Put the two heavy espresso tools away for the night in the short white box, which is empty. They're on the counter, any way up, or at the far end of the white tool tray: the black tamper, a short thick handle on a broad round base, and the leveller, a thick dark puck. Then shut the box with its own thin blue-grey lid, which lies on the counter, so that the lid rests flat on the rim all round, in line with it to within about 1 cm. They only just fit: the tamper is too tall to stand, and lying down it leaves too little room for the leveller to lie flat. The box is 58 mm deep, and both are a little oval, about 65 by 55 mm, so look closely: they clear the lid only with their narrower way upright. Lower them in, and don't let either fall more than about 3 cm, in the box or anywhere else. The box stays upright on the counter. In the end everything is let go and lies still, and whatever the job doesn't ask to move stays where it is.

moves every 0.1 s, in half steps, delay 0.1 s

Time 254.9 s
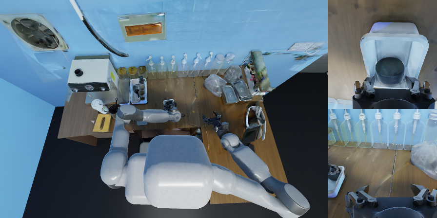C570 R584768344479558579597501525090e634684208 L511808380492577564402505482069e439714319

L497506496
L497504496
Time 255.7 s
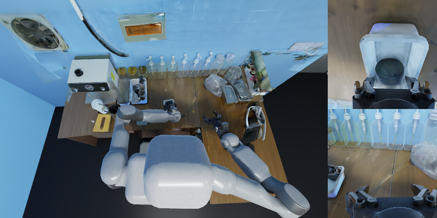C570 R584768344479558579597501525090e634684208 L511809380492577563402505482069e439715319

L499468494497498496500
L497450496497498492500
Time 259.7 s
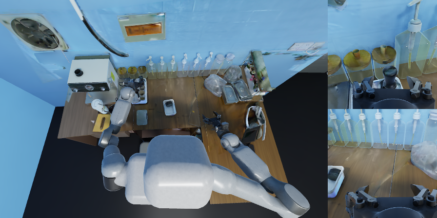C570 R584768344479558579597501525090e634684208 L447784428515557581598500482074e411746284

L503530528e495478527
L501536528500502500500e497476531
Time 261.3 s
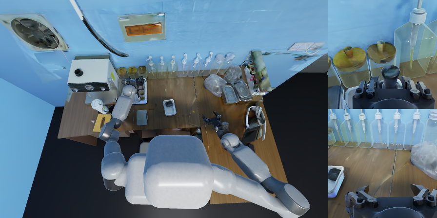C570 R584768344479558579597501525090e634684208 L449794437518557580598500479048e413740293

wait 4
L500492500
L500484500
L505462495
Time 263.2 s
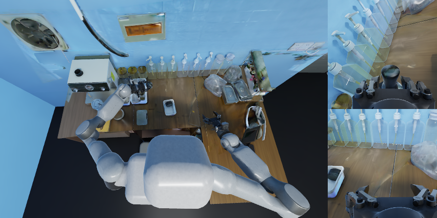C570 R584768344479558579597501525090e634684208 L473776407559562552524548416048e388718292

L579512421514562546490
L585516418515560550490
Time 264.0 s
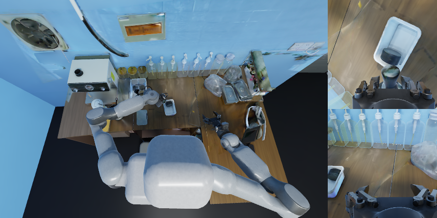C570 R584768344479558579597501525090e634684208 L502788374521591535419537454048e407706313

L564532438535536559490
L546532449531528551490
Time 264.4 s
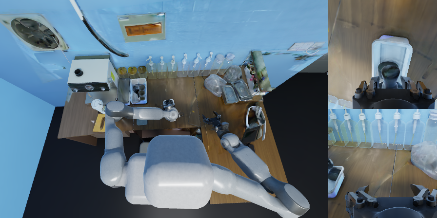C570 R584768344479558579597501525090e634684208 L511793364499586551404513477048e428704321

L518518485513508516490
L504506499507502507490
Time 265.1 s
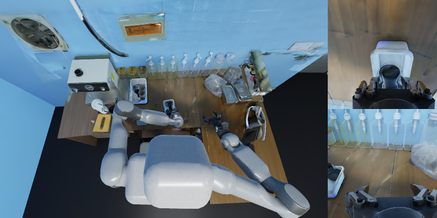C570 R584768344479558579597501525090e634684208 L514796361494581558402505483048e438705322

L500532498
L502544500
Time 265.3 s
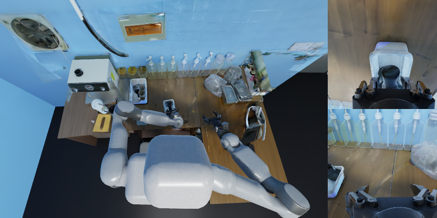C570 R584768344479558579597501525090e634684208 L514799361493581559402505481048e438707322

L500548500
L498544502e499546482
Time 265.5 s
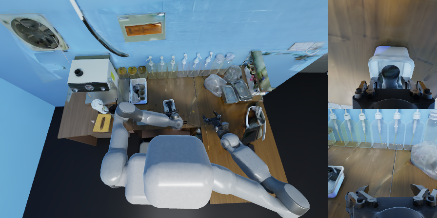C570 R584768344479558579597501525090e634684208 L513803361493581558402505481048e439709321

L501538504e496546480
L499536504
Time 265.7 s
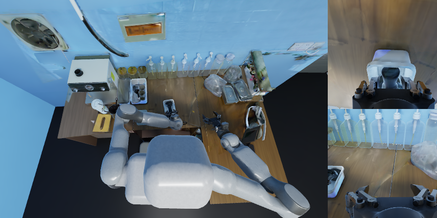C570 R584768344479558579597501525090e634684208 L513807361493580559402504482048e439713320

L501520508
L503512508
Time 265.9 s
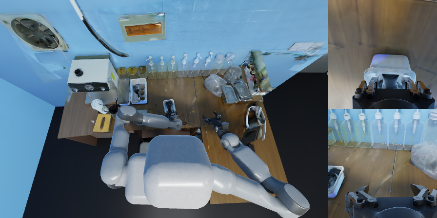C570 R584768344479558579597501525090e634684208 L513811362492581558402504481048e439716318

L507504503500500498514e499516492
L504500501500500500506e497514492
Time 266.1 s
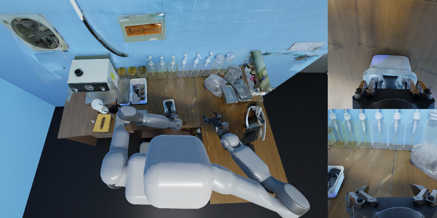C570 R584768344479558579597501525090e634684208 L513812362493581558402504482048e439717318

L502498502500498500505
hold
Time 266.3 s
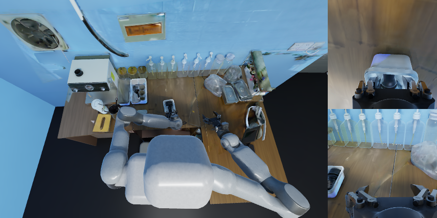C570 R584768344479558579597501525090e634684208 L513811363492581559402505481055e439718317

L502502498
L501502496
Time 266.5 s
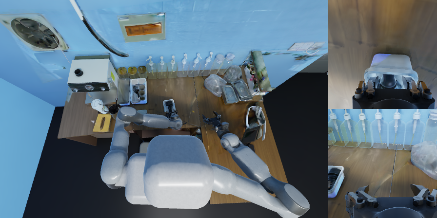C570 R584768344479558579597501525090e634684208 L513812363492581559402504481054e439718317

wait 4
L502494498
L501486496
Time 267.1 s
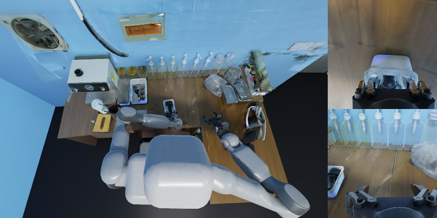C570 R584768344479558579597501525090e634684208 L513812362492581558402504481054e439718317

L501468492500500498489
L496456489500500498489
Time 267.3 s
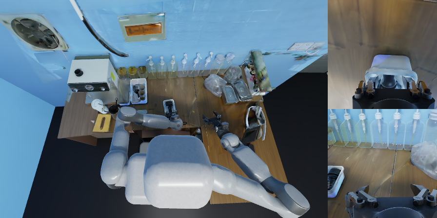C570 R584768344479558579597501525090e634684208 L514810361492581558402504481053e438717318

L478448488495498493479
L463446484488496488485e425476499
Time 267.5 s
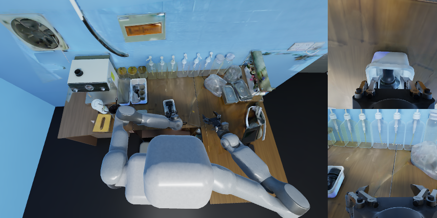C570 R584768344479558579597501525090e634684208 L513806360493582557402505480043e435715318

L432454494482492481479e387476484
L418466494479490473487
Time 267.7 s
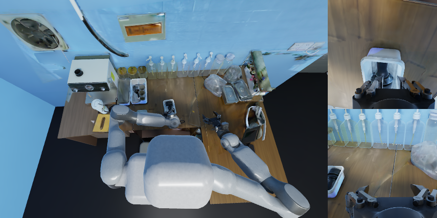C570 R584768344479558579597501525090e634684208 L506800358498586551403511477027e423712317

L395484504481484471483
L394496507484482466489
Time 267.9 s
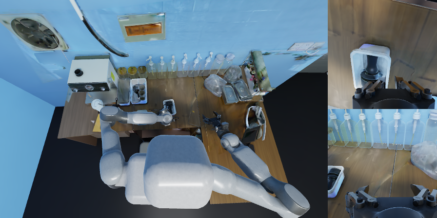C570 R584768344479558579597501525090e634684208 L495798358504590544406519471017e408711312

L388512508486480466484
L384518509488478466489
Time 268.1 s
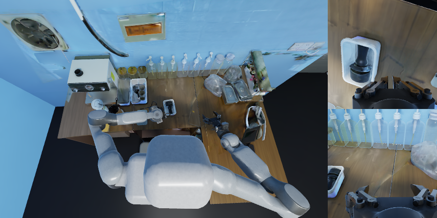C570 R584768344479558579597501525090e634684208 L487799359511591541410527465008e398710306

L387524514493474463500
L385528518497470462500
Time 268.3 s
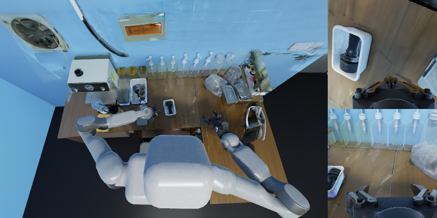C570 R584768344479558579597501525090e634684208 L473801361523589539420540455000e383709293

L388538520502468463500
L391542526504466465500
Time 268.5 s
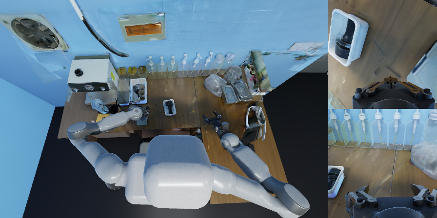C570 R584768344479558579597501525090e634684208 L465804362529586541429548449000e377708285

L409546522503470469500
L419544527504474477500e483516450
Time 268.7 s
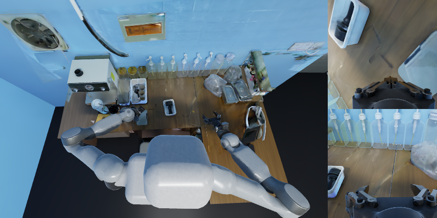C570 R584768344479558579597501525090e634684208 L454809365536580547446559441000e372709276

L447534522504484487500e493518471
L464526515503490493500
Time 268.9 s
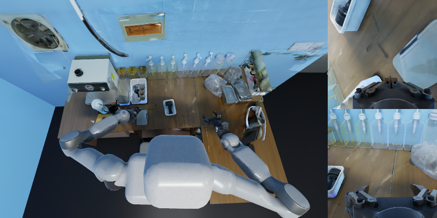C570 R584768344479558579597501525090e634684208 L448813367537578551453563438000e371710273

L486510511
L492504503
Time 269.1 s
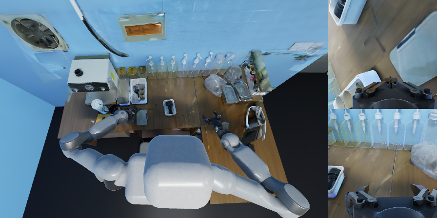C570 R584768344479558579597501525090e634684208 L446814368537577552455564438000e371711272

hold
hold
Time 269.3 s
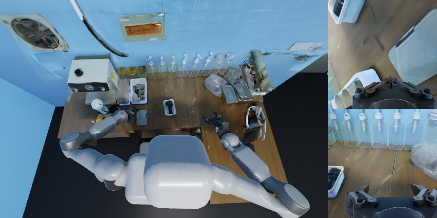C570 R584768344479558579597501525090e634684208 L446814368537577552455564438000e371711272

L503508504
L507514505
L509528506
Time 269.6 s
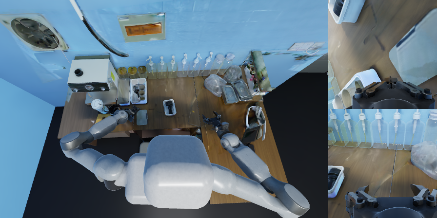C570 R584768344479558579597501525090e634684208 L447815369538577552455564438000e371711272

L509536506
L504536501
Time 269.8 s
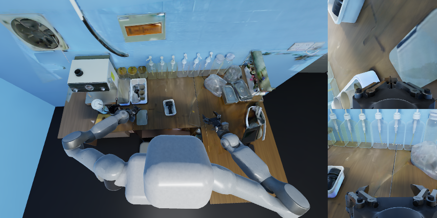C570 R584768344479558579597501525090e634684208 L449818370538576552455565438000e373714274

L500528498
L496516489
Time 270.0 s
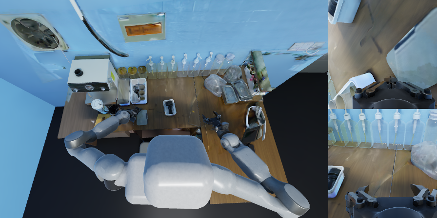C570 R584768344479558579597501525090e634684208 L449820370538576552455565438000e374715275

L500510478
L500508464
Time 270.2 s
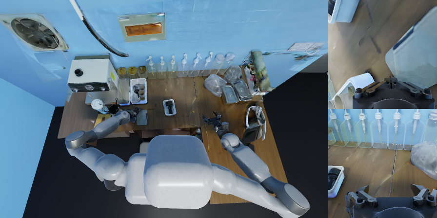C570 R584768344479558579597501525090e634684208 L449821370538576553455565438000e374715274

L502508453
L501508449
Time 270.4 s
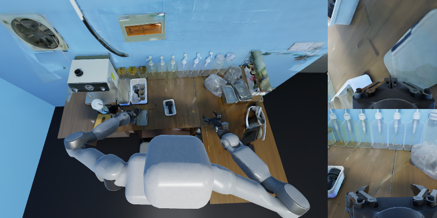C570 R584768344479558579597501525090e634684208 L449821367538576553455565439000e373715273

L503508447
L503508447
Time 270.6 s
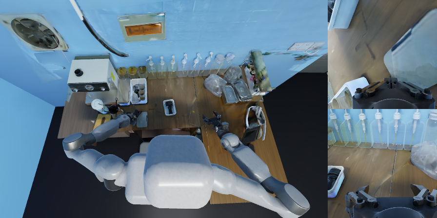C570 R584768344479558579597501525090e634684208 L449821363538576553455565439000e372714271

L503508447
L503508449
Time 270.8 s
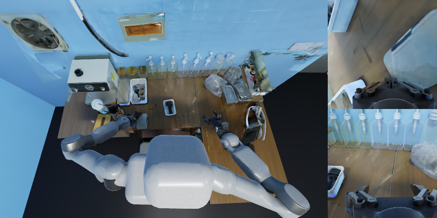C570 R584768344479558579597501525090e634684208 L450821357538576553455565439000e370713269

L503508449
L502508457
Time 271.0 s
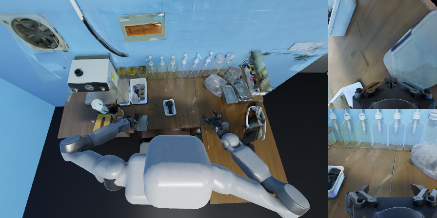C570 R584768344479558579597501525090e634684208 L450821353538576553455565439000e369712267

L500508467
L498508480
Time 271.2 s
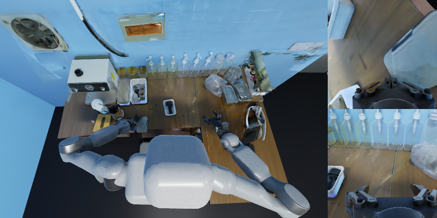C570 R584768344479558579597501525090e634684208 L451821351538576553455565439000e369712266

L498510486e498506490
L496508491e500506490
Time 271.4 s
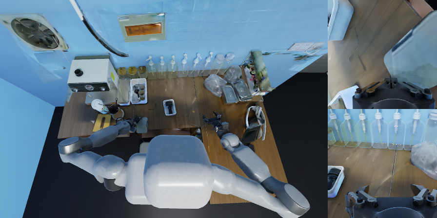C570 R584768344479558579597501525090e634684208 L451821351538576553455565439000e369712265

L496508491
L496508491
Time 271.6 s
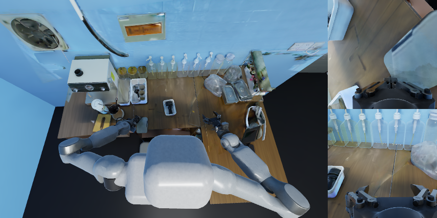C570 R584768344479558579597501525090e634684208 L451821350538576553455565439000e369712265

L496508491
L496508491
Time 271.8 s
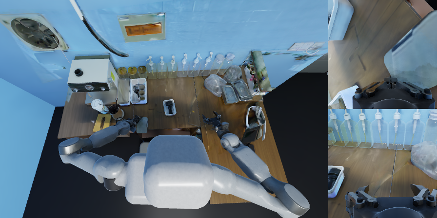C570 R584768344479558579597501525090e634684208 L451821350538576553455565439000e369712265

L496508491
L497502492
L497496494498504500500
L499482492503506495514
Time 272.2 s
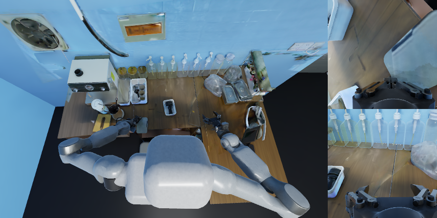C570 R584768344479558579597501525090e634684208 L451821349538576552454564439000e368712264

L497470492509506492506
L490476465516504489505
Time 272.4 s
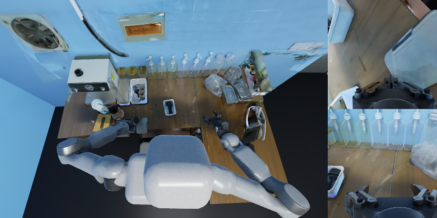C570 R584768344479558579597501525090e634684208 L450818349541574553455567441008e367710262

L483484438523502484500
L473500407523502480500
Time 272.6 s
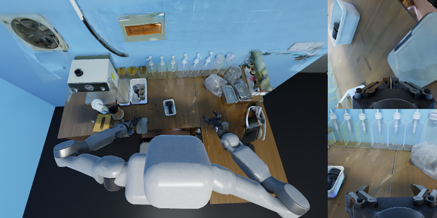C570 R584768344479558579597501525090e634684208 L449816346545568558458573447005e365708259

L470502402527500479505
L466506400527500479506
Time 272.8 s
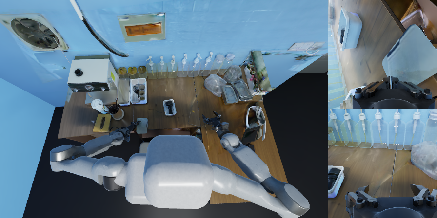C570 R584768344479558579597501525090e634684208 L447815337551558564464582455005e363705254

L466510398525500479505
L463510407527498481507
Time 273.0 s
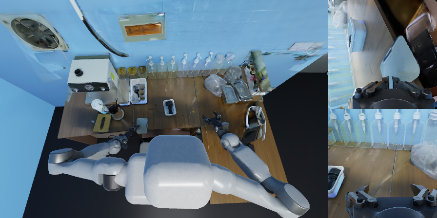C570 R584768344479558579597501525090e634684208 L445815326556546569471589463009e363705250

L467512408527500481506
L473520430530500476510
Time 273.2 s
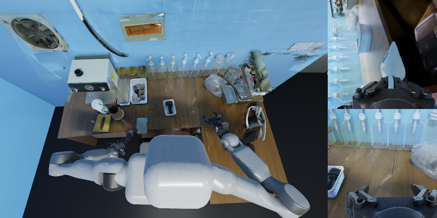C570 R584768344479558579597501525090e634684208 L442815317558534574479594473012e364709248

L474526454532500476508e542594472
L482530479527500481505e544590474
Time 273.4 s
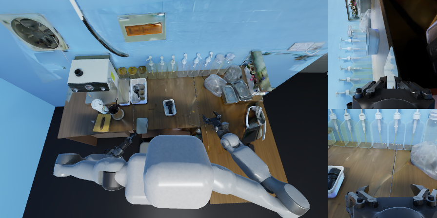C570 R584768344479558579597501525090e634684208 L440816310561519576489598484018e367716246

L481524497522498488500
L497512517513498494500
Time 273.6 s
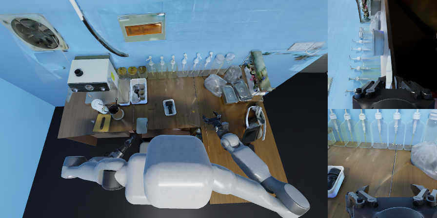C570 R584768344479558579597501525090e634684208 L439819308562508578496600493021e371724244

L506506523
L514496532
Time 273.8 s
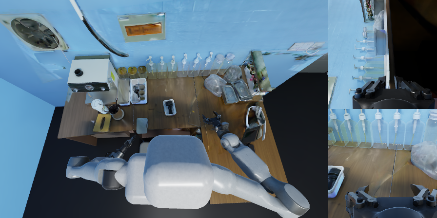C570 R584768344479558579597501525090e634684208 L439821309562505578497600495021e373728244

L520494535
L519492529e506510491
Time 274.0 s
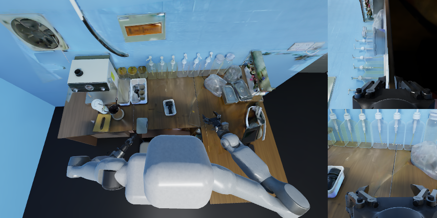C570 R584768344479558579597501525090e634684208 L440821312562506578497600495021e374729244

L514492522e506510487
L502494512504498499479
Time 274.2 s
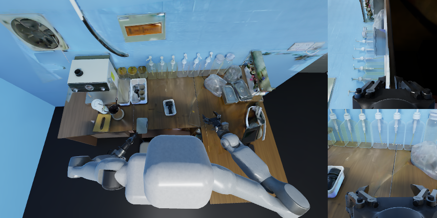C570 R584768344479558579597501525090e634684208 L442821314562505578497600496021e374730244

L501494508504500499479
L501496504502500500488
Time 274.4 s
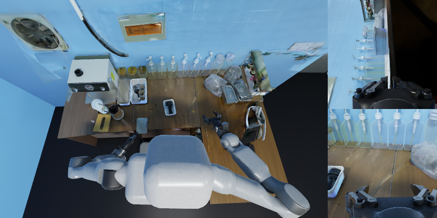C570 R584768344479558579597501525090e634684208 L443821315562505578497600496007e375730243

L499496504
L499496504
